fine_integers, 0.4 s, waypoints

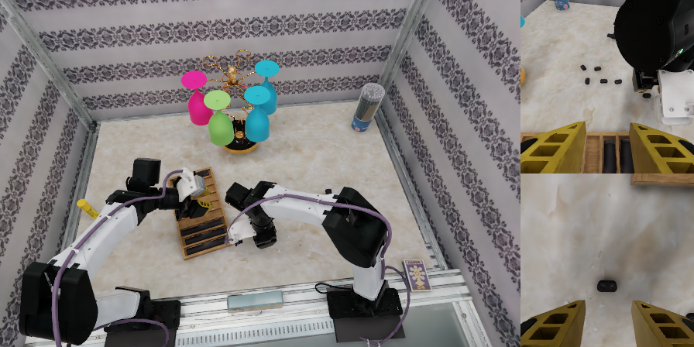R 204 -33 43, -1 0 -100, 96 27 -1, 36. L 269 115 174, 21 -83 -51, -97 -25 1, 35. Camera -127 -14 933, 53 -2 -85, -5 -100 0
20381,-3304,4287,-18933,-25035,117,3641,26941,11533,17382,18228,-14051,10282,3458

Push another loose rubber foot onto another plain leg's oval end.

20677,-3276,3444,-19123,-24994,31,3718,26899,11535,17359,18233,-14041,10254,3484
